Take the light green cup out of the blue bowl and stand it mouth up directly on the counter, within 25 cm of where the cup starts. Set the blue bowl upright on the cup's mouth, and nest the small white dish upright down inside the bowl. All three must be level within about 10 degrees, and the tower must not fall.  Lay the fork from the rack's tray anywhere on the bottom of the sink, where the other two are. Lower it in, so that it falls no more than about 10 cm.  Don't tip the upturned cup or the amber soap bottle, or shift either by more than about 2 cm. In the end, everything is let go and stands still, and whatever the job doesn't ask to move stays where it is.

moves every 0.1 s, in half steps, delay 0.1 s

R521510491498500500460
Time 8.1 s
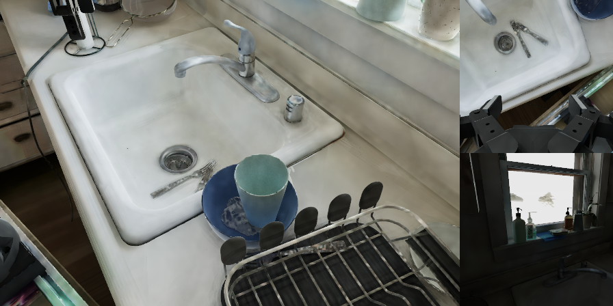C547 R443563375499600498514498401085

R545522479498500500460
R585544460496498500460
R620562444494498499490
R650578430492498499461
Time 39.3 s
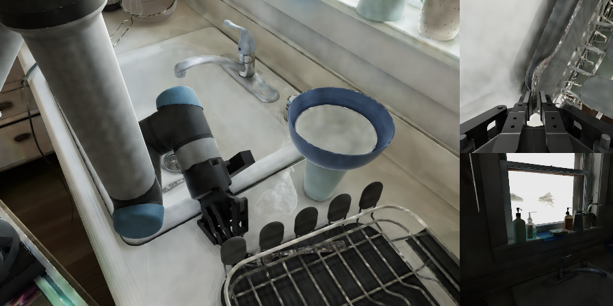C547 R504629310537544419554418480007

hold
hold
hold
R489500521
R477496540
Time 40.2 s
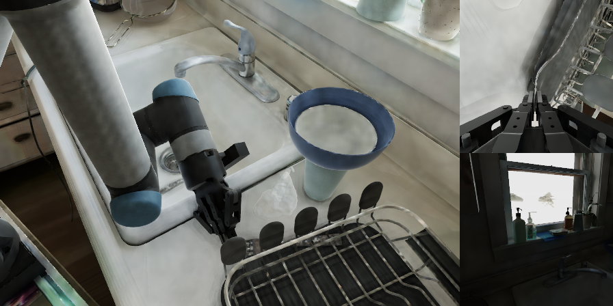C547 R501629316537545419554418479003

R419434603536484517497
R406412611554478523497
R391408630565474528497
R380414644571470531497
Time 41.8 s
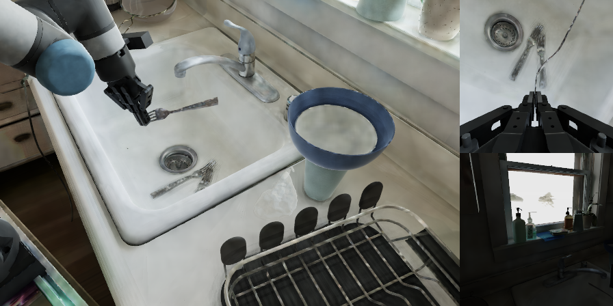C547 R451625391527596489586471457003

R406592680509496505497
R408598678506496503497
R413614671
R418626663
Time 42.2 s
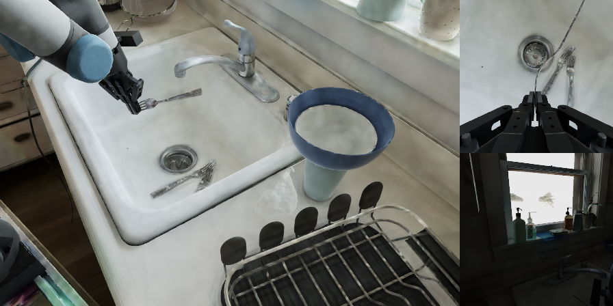C547 R440635413524597494587475458003

R434646629
R450662597
R466650560
R480634534
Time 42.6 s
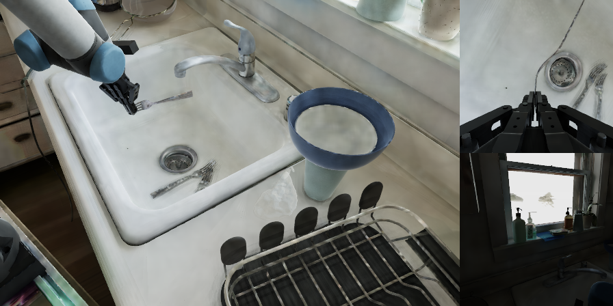C547 R432652429524597494588476458003

R490594517
R495558509
R497532506
R498514504
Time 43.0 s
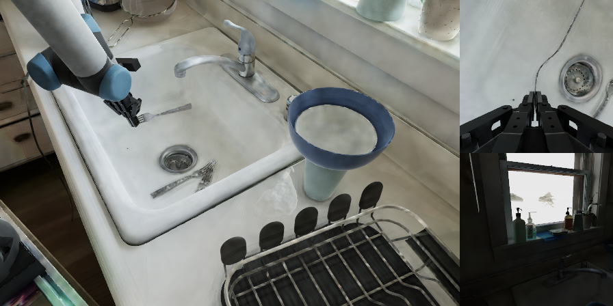C547 R431665432524597494588476458003

R498506504
hold
hold
hold
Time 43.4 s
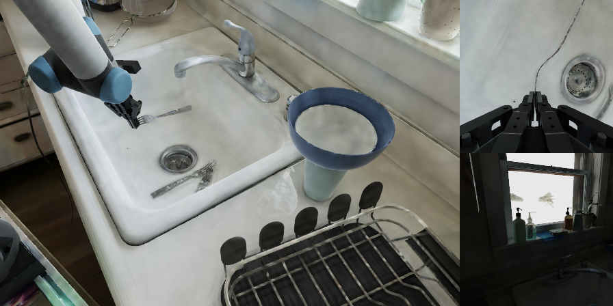C547 R430666432524597495588476458003

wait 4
R502520498
R500540498
R500556500
R500566500
R500554500
R500540500
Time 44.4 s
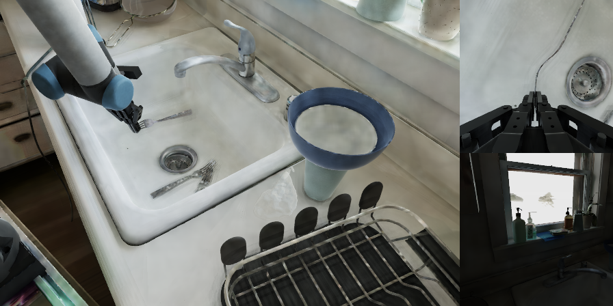C547 R430672432524597495588476458003

R500526500500502500531
R500516500500502500531
R500510498500502500531
R500506498500500500531
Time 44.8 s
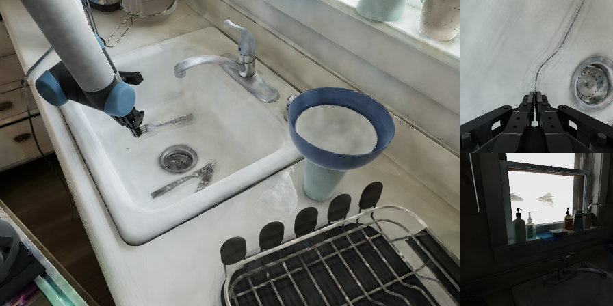C547 R430675432524597495587476458006

R500504498500500500525
R500502500500500500511
hold
hold
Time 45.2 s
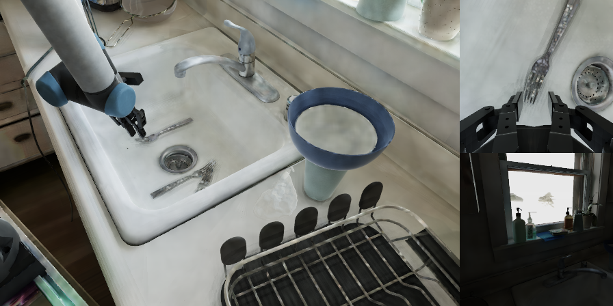C547 R430676433525597495587476458033

R500478498500500500540
R500456500500500500540
R500414500500500500540
R500378500500500500540
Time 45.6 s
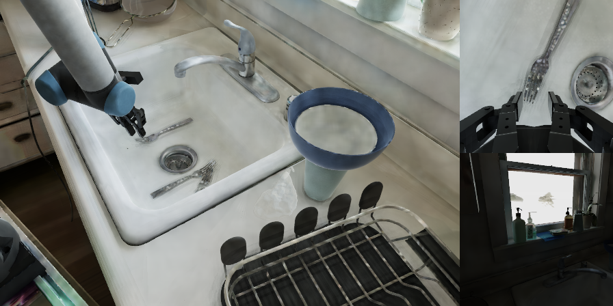C547 R430674432525597495587476458037

R500344498500500500540
R500322498500500500530
R500308498500500500516
R498302496500500500511
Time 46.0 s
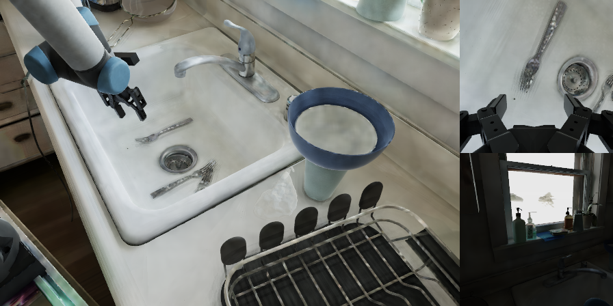C547 R430658433525597495587476458075

R498306496500500500507
R498312496
R500340498
R500366498
